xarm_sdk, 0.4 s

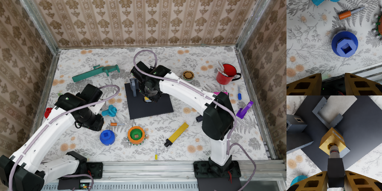R 315 -12 149, 31 7 -95, -54 -81 -23, 18. L 160 224 164, 12 -4 -99, -32 -95 0, 25. Camera -161 0 965, 50 2 -87, 0 -100 -2
right.set_servo_cartesian([315.2, -12.2, 148.7, -166.3, -12.2, -36.9])
right.set_gripper_position(162)
left.set_servo_cartesian([160.2, 223.7, 164.5, 179.9, -7.1, -18.9])
left.set_gripper_position(231)

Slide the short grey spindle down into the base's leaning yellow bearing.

right.set_servo_cartesian([317.9, -9.8, 145.1, -165.8, -12.1, -36.8])
right.set_gripper_position(0)
left.set_servo_cartesian([160.3, 223.6, 164.1, 179.9, -7.0, -19.0])
left.set_gripper_position(225)
